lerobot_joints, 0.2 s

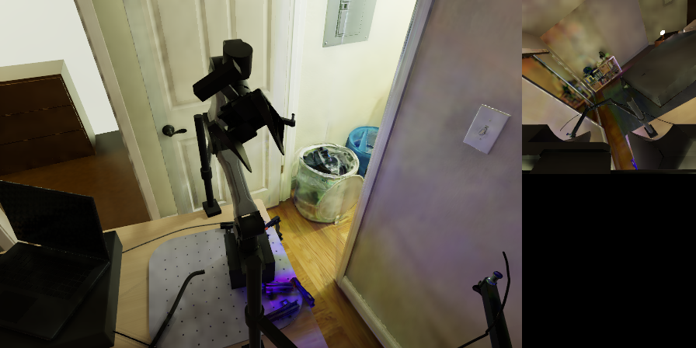R joints 99 39 98 -75 8 36, 22 -116 444, 2 -96 -28, -84 14 -53, 71. Camera -86 -562 771, 17 76 -62, 98 -22 0
{"j1.pos": 99.4, "j2.pos": 39.2, "j3.pos": 97.9, "j4.pos": -75.1, "j5.pos": 7.7, "j6.pos": 35.9, "grip.pos": 96}

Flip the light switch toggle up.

{"j1.pos": 117.1, "j2.pos": 36.1, "j3.pos": 93.3, "j4.pos": -69.2, "j5.pos": 10.9, "j6.pos": 42.7, "grip.pos": 92}
